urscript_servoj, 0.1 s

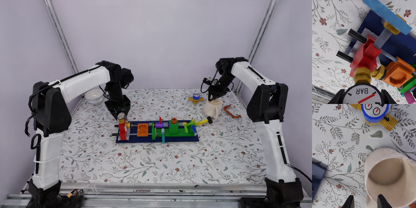R joints 8 141 141 -79 -10 -21, 508 -299 127, 19 20 -96, 50 -86 -8, 28. L joints -30 121 116 -86 1 -65, 341 193 154, -2 -1 -100, 56 -83 0, 44. Camera -173 6 660, 77 2 -64, 1 -100 -2
servoj([0.1351, 2.4535, 2.4606, -1.3712, -0.1794, -0.3604]) # right
rq_move(174) # right
servoj([-0.5264, 2.1151, 2.0230, -1.5034, 0.0259, -1.1346]) # left
rq_move(129) # left

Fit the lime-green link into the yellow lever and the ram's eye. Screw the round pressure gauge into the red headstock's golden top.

rq_move(173) # right
servoj([-0.5368, 2.0914, 1.9991, -1.4779, -0.0056, -0.5857]) # left
rq_move(147) # left
